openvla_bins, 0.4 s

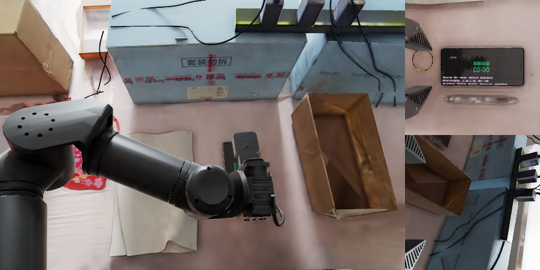R 480 51 501, -35 -48 81, 91 -39 16, 108. L 107 164 700, 1 36 93, 100 -5 1, 56. Camera 762, 0 -36 -93

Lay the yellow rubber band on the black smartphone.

128 128 128 128 128 128 255 122 137 127 128 128 128 134
